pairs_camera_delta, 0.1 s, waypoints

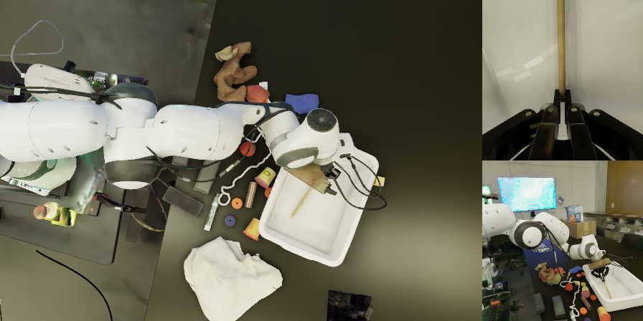R 260 44 1121, 20 41 89, -76 -51 41, 7. Camera 1139, 0 -16 -99

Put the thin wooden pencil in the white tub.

position x=+0 y=+0 z=+0 rotation rx=+0.1 ry=+0.0 rz=+0.1 grip=+44
